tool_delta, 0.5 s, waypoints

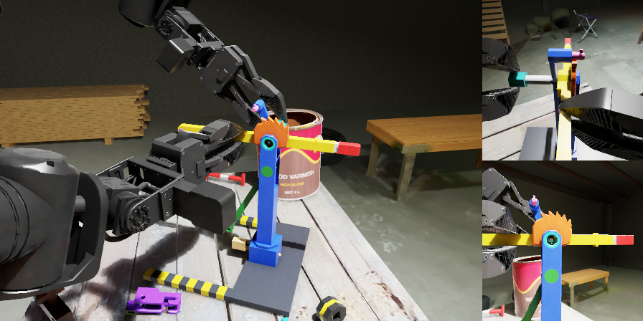R -6 211 561, 57 -1 82, 0 100 1, 16. L 68 206 623, 71 64 -31, -61 77 20, 21. Camera 467, 0 41 91, 100 0 0

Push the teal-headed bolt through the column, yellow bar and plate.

R500500500500500500484 L508500501500500500479
